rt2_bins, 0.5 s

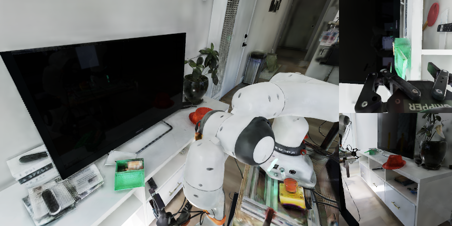R 426 338 22, 89 -45 3, 3 -1 -100, 87. Camera 148 678 744, 42 -73 -54, -86 -51 3

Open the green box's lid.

0 139 123 128 128 128 130 2
